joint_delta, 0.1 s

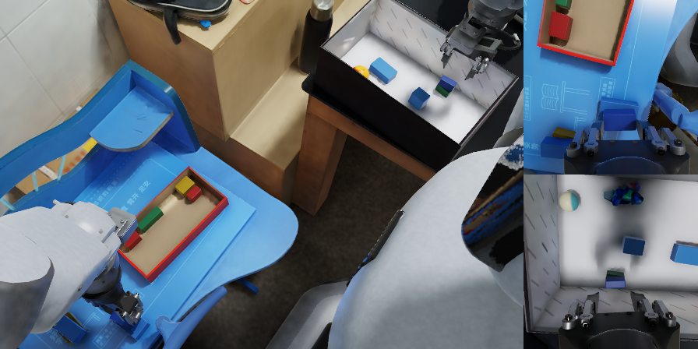R joints -76 -50 -22 123 27 -1 -19, 157 -542 76, -1 -17 -99, 100 -3 0, 48. L joints -60 -78 136 -102 -88 30 22, 398 224 15, -9 17 -98, -98 -19 6, 46. Camera 126 184 912, 24 -33 -91, -81 -58 0

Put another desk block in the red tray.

R500500500500500500500501 L469494494494501508527493
